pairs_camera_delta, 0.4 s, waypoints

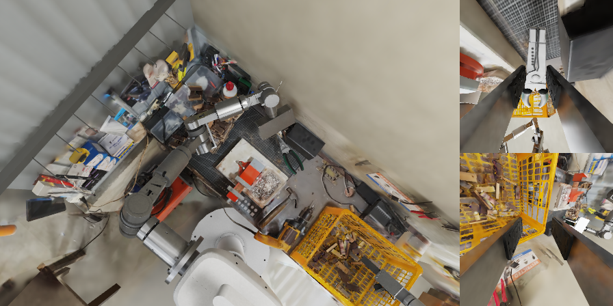R 517 411 1143, -38 -39 84, -65 -53 -54, 40. L 240 -48 1411, 33 65 69, 87 -49 4, 28. Camera 1533, 0 -15 -99

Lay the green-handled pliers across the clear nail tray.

R: position x=+1 y=+1 z=+2 rotation rx=-0.2 ry=+0.1 rz=+0.2 grip=+1 | L: position x=-8 y=+96 z=-3 rotation rx=+7.2 ry=+4.6 rz=+32.5 grip=-28
